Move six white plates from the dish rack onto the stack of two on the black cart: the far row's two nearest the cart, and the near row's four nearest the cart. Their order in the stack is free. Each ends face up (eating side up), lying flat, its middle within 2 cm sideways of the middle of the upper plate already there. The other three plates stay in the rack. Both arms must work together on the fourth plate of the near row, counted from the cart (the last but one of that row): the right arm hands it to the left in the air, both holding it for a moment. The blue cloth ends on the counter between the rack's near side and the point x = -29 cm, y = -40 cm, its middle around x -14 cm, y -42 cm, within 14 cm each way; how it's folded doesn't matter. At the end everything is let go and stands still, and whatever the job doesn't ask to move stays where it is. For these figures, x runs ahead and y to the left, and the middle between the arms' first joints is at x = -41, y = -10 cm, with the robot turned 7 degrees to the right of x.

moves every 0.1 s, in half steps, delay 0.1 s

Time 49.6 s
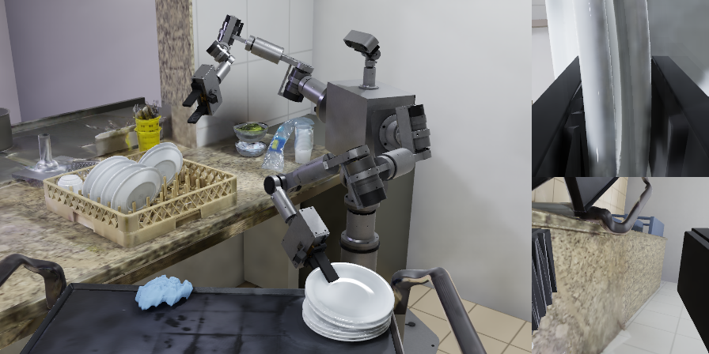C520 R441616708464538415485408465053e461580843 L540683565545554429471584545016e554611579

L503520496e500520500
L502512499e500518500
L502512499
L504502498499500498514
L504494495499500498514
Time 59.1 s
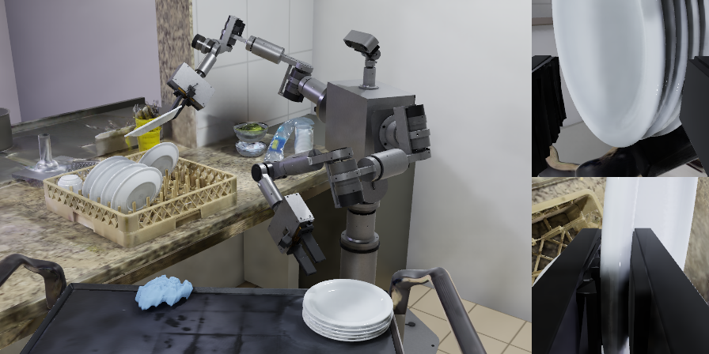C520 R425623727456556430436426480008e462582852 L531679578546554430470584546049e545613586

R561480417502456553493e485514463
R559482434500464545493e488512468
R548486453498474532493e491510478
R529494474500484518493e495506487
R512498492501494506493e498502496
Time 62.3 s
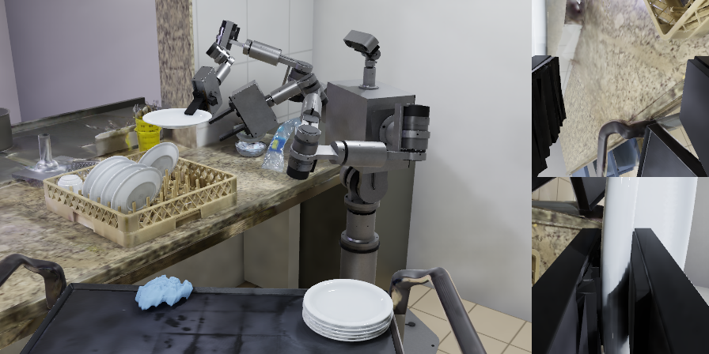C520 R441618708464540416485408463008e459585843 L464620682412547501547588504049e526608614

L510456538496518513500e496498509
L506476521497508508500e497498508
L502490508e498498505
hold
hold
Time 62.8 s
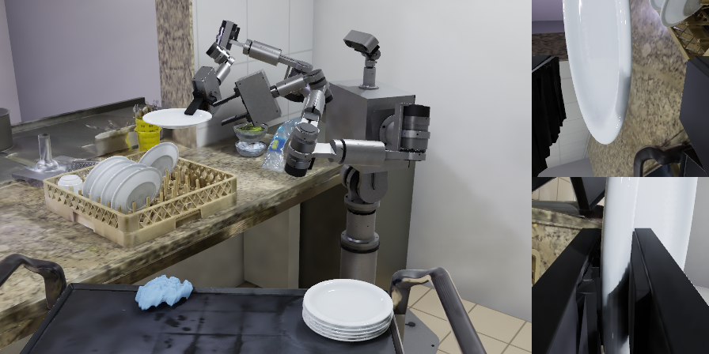C520 R441618708464540416485408463008e459585843 L466612689409539510539592496049e526608616

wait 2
L470510506e498508501
L414532517e496524506
L407538511496500502500e496526506
L455522500e497512504
L492506497
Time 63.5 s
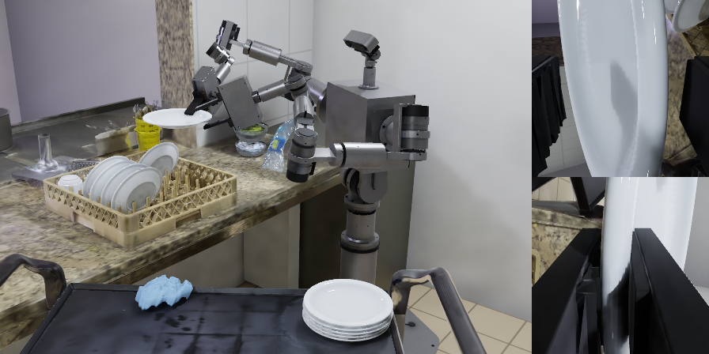C520 R441618708464540416485408463008e459585843 L452616691408538510538592495049e525611617

hold
hold
hold
L500500500500500500460
L500500500500500500460
L500500500500500500477
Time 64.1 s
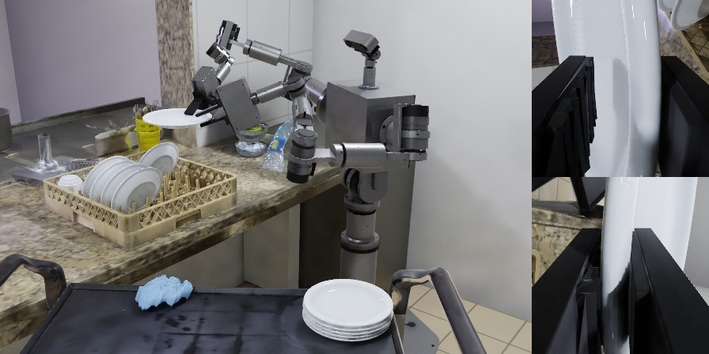C520 R441618708464539416484408464008e459585843 L451617691408538510538592494018e525612617

L500500500500500500487
L500500500500500500493
L501500502500500500493
L500500500500500500493
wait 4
R500500500500500500540
R498500501500500500540
R500500500500500500523
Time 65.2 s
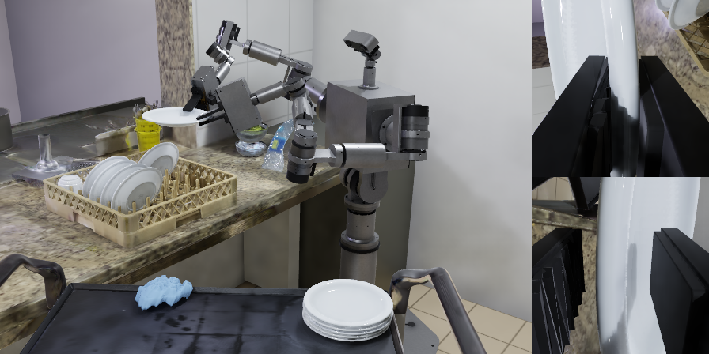C520 R441617708464539415485408464038e459585843 L451618691408539510538592494008e525612617

R500500500500500500505
hold
hold
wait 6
L500504496499498498493e500498500
L497516481502492495493e502498495
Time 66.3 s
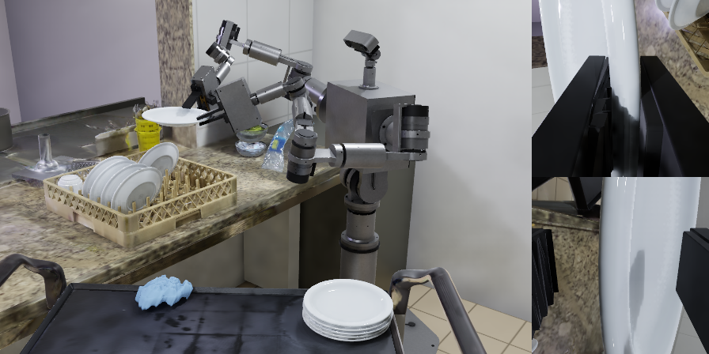C520 R441617708464539415485408464052e459585843 L451618691408539509539592494007e525612617

L495534460506484490493e504498487
L495550437507478487493e509498478
L499564418509472482493e511496472
L505574399511464478493e513496469
L511580385511456478493e515494468
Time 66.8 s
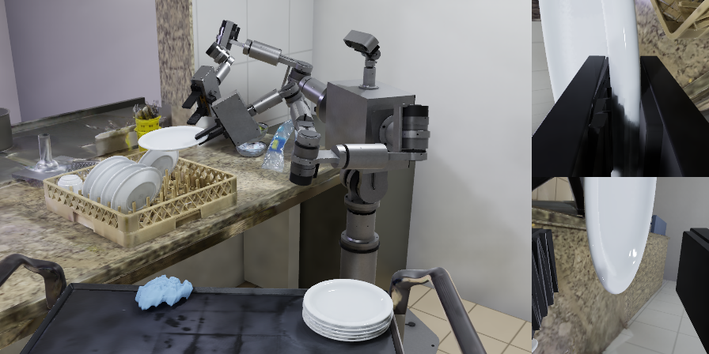C520 R441617708464539415485408464052e459585843 L451631675414550494550586510007e527611612

L521586368511450478493e519494463
L535588357510444479493e522494460
L552588346510438479493e524492459
L566582339509434482493e528494454
L581574338505430484493e529494456
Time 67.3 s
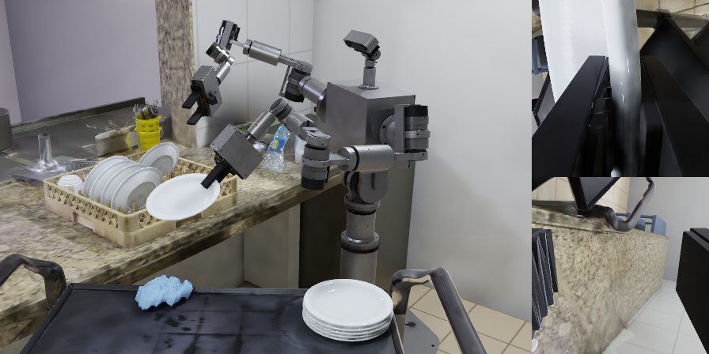C520 R441617708464539415485408464052e459585843 L462654637439568460549573548007e533609601

L597568343502428486493e530494458
L612556349498428487493e533494459
L621546358495428489493e536492460
L627534370491430491493e535494462
L631522386487434493493e536494464
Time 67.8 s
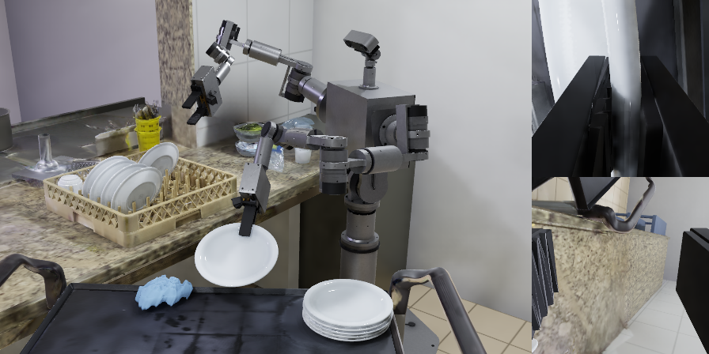C520 R441617708464539415485408464052e459585843 L491670596486572432513569571007e542608590

L630514403486438494493e535494467
L624506417484442495493e534496469
L616500432484448495493e529496474
L603494446484456495493e528496477
L588490457484464495493e522496482
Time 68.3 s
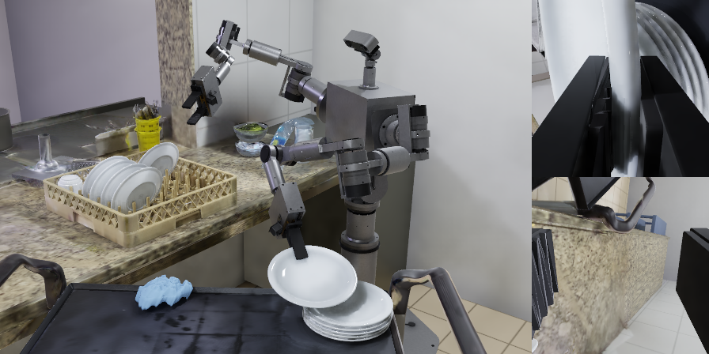C520 R441617708464539415485408464052e459585843 L525672573529561427479579558007e551606582

L570492471487472496493e518498486
L551494481491480496493e513500491
L529496490496488497493e508500494
L510498497e502500499
hold
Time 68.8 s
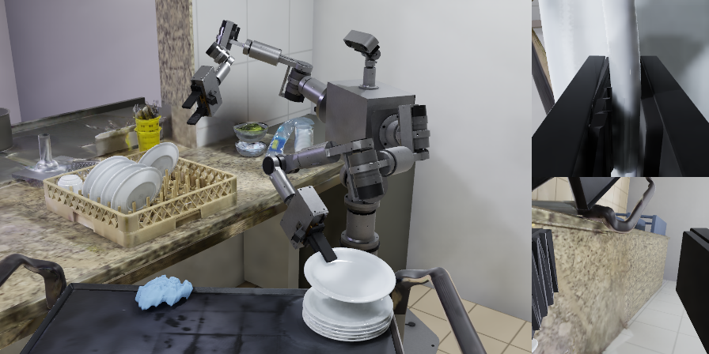C520 R441617708464539415485408464052e459585843 L539670567545554429472584546007e555606579

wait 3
L502512499
L502524499
L502528499
L500528500
L501518502
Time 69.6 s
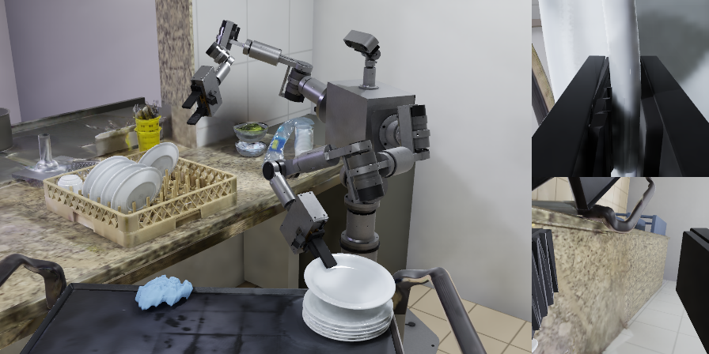C520 R441617708464539415485408464052e459585843 L539674567545554429471584546007e554607579

L503518501
L502526499497500499493
L500526500
L501526502
L500518500e500520500
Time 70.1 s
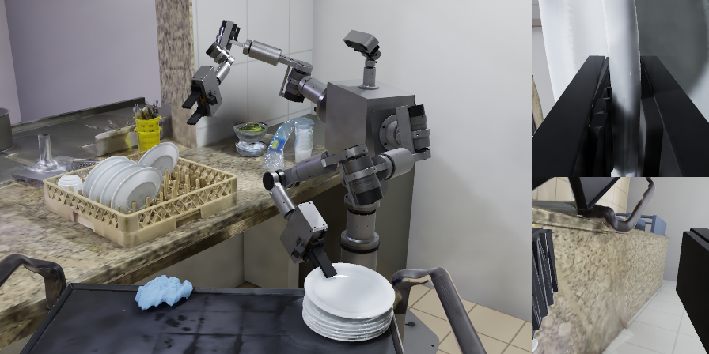C520 R441617708464539415485408464052e459585843 L539681568546553429471585545007e553610580

L500512500e503518496
L503514501
L504502498500500500515
L502492495500500500515
L498498501513500507500
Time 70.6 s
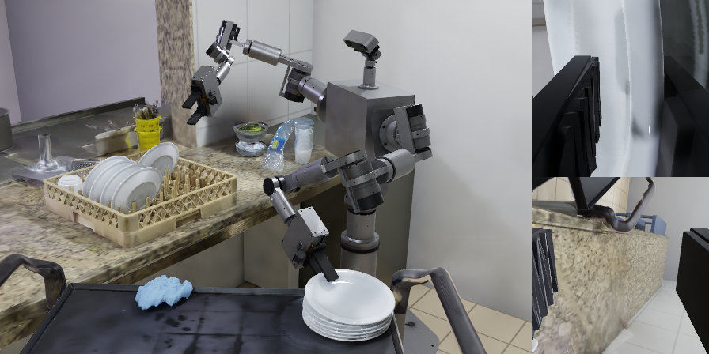C520 R441617708464539415485408464052e459585843 L540683567546552428471585544020e554613579

L496502509525500514500
L495500507526500516500
L495502507524500517500
L491502513514500511500
L488498520
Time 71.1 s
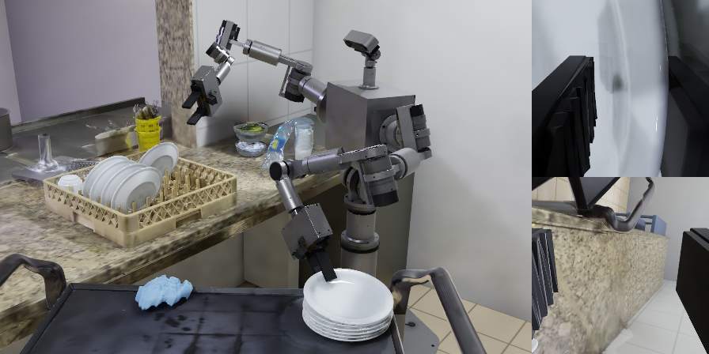C520 R441617708464539415485408464052e459585843 L538684569538571440462571559022e562608574

L490500516
L488502517e486518507
L488500520e482520509
L491502518
L492492515494500496528
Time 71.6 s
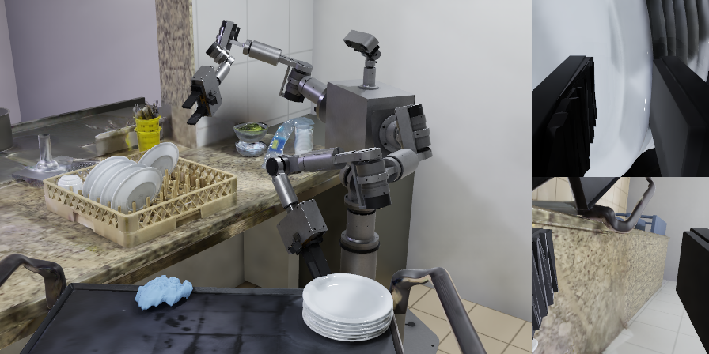C520 R441617708464539415485408464052e459585843 L535683574537571441461570560022e559610576

L489482514487500493528
L488480515488500490500
L491482513489500492500
L491482513487500493500
L492480515487500493500
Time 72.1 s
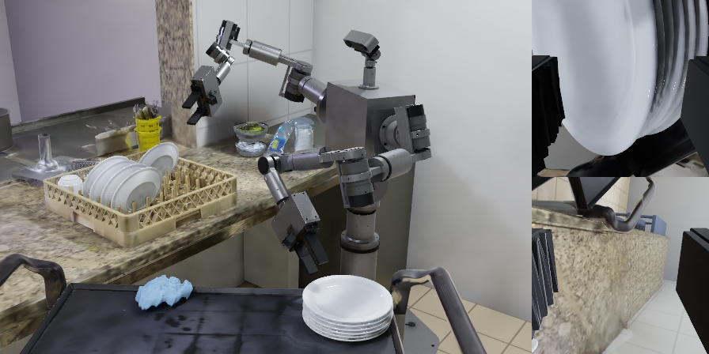C520 R441617708464539415485408464052e459585843 L533678577542562434466578552050e551612582

L490480516489502492500
L491482513489502492500
L495492507494500496500
hold
hold
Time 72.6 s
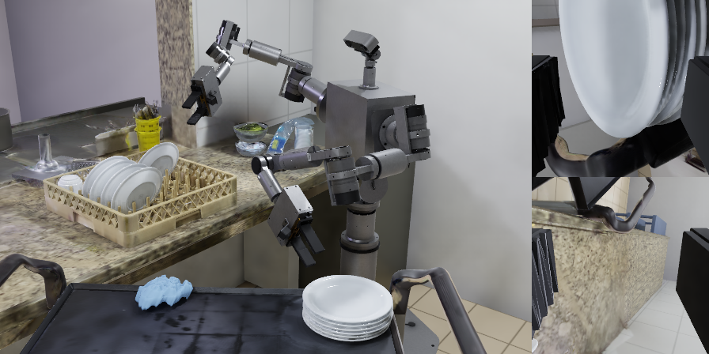C520 R441617708464539415485408464052e459585843 L531674580545554429471584545050e544613587

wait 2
R494508501501504493500e500500496
R475530504502514477500e498500487
R454558506503528458500e497502477
R439582513504542442500e496502466
R434596520503552431500e496502462
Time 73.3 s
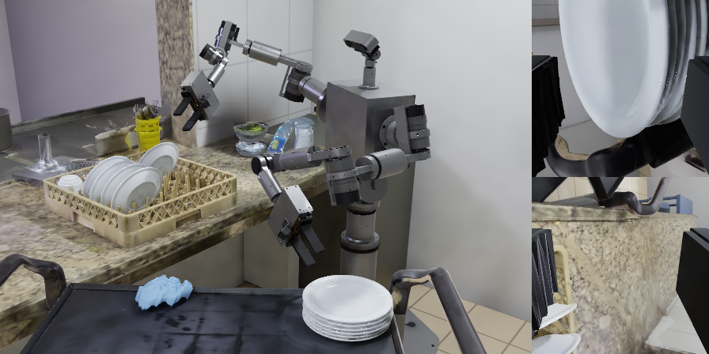C520 R433626709461549422457415468052e458586839 L531674580545554429471584545050e544613587

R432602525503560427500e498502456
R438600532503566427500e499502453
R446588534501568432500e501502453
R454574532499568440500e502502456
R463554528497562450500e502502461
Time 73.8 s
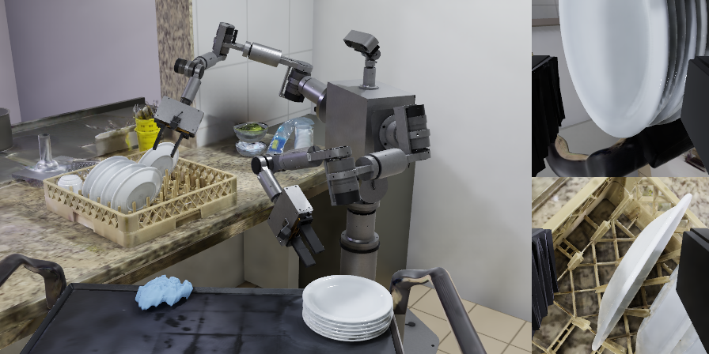C520 R416652718465577446407467514052e458586828 L531674580545554429471584545050e544613587

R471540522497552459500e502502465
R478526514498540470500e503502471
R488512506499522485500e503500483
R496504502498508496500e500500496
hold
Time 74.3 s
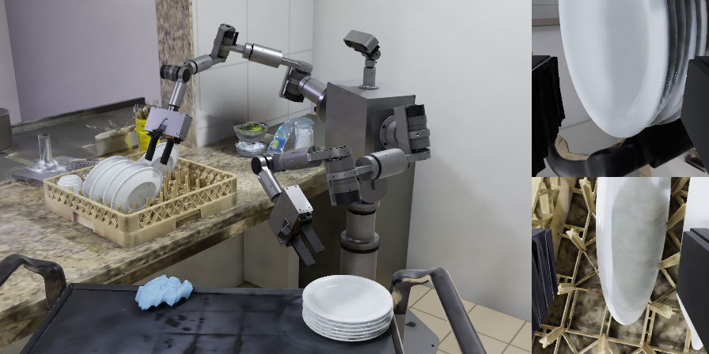C520 R410660722470585456413495549052e458586821 L531674580545554429471584545050e544613587

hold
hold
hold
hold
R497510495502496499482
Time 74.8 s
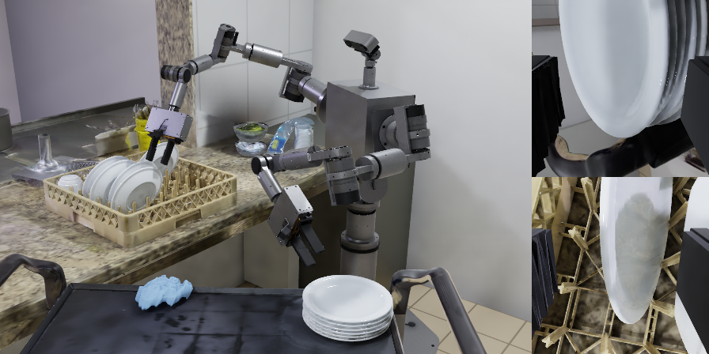C520 R411660722471585456413495549052e458587820 L531674580545554429471584545050e544613587

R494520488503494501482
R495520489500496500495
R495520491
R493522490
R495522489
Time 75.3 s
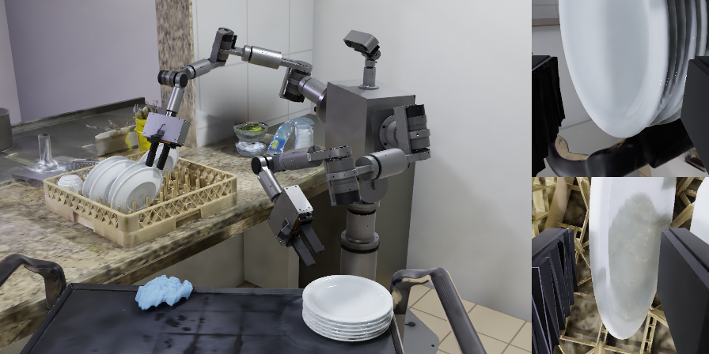C520 R409665720472585456412495547035e458590818 L531674580545554429471584545050e544613587

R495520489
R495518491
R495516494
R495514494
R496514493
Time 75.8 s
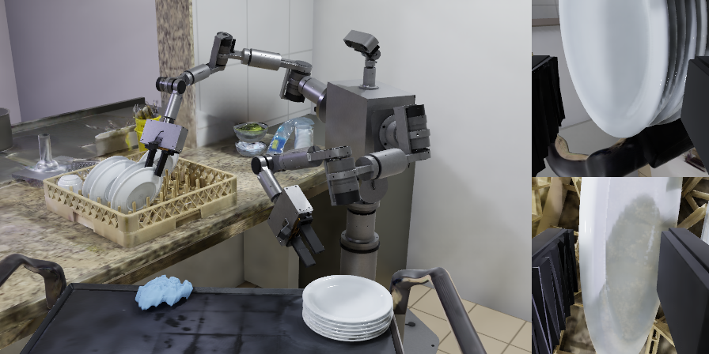C520 R407670718472585456412495547035e457593815 L531674580545554429471584545050e544613587

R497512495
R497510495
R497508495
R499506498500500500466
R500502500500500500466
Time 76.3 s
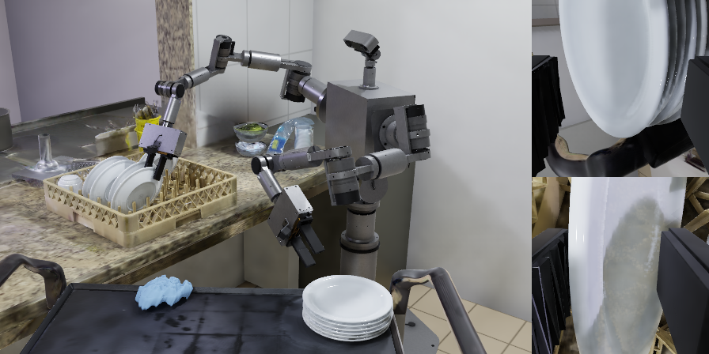C520 R406672716472585456412495547022e457595813 L531674580545554429471584545050e544613587

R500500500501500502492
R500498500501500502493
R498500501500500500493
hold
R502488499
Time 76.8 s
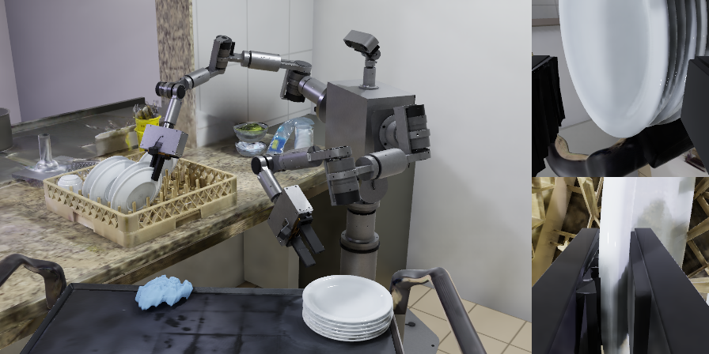C520 R408673715473585456411495546008e457596812 L531674580545554429471584545050e544613587

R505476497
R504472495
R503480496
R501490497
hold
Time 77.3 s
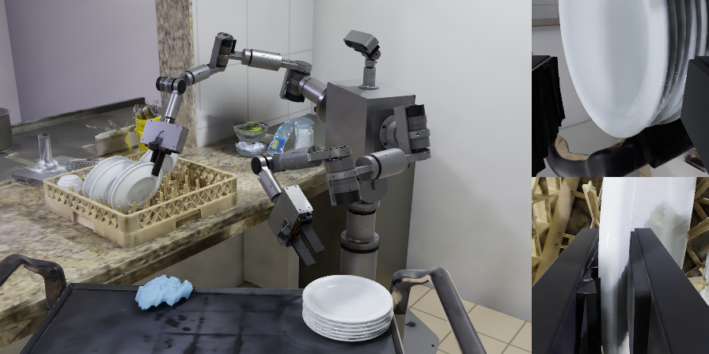C520 R408669715472586457411495546008e459592812 L531674580545554429471584545050e544613587

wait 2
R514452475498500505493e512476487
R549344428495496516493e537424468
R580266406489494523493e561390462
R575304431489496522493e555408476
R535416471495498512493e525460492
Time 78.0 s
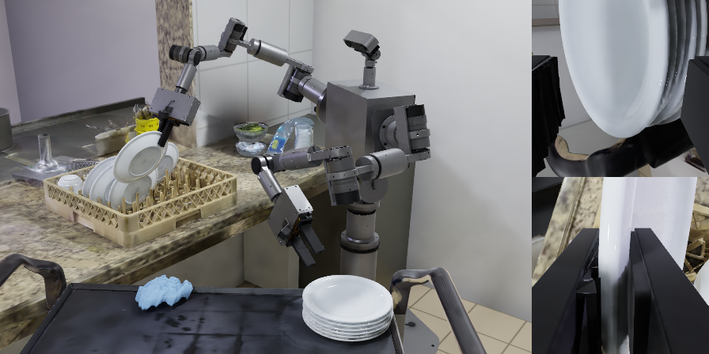C520 R419635702463579452412486545008e465579807 L531674580545554429471584545050e544613587

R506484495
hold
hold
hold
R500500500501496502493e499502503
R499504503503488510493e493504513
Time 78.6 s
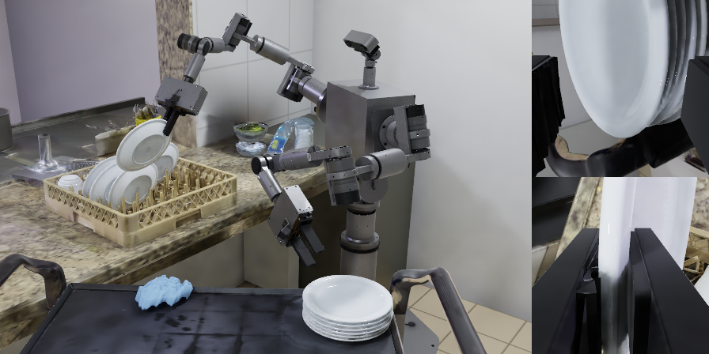C520 R422630701461578451412483544008e468575806 L531674580545554429471584545050e544613587

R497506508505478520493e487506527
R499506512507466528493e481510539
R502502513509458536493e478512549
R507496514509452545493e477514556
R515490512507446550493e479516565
